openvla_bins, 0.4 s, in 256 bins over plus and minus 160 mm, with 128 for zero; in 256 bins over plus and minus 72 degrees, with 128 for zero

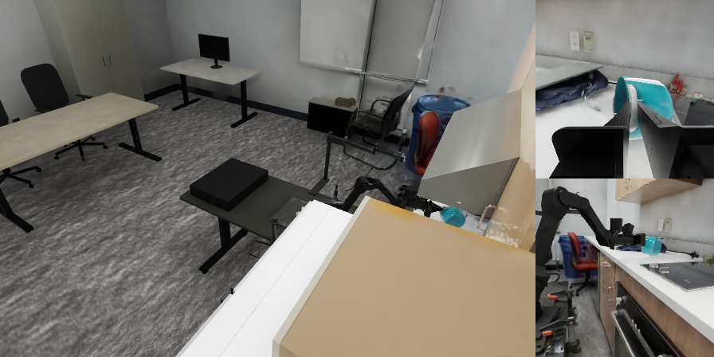R 980 170 1878, 95 17 -26, -31 42 -85, 6. Camera 1473, 0 -84 -55

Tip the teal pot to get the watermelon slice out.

131 118 149 94 126 131 0
